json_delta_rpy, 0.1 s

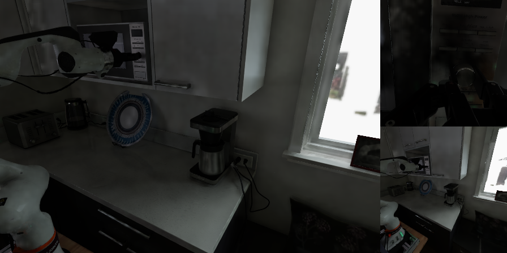R 578 -3 649, 100 -4 2, -4 -100 2, 28. Camera -237 -726 712, 82 44 -37, 47 -88 0

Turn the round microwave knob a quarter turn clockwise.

{"arm": {"rotation": {"roll": -0.2, "pitch": -0.1, "yaw": 0.0}, "grip": 0.06}}
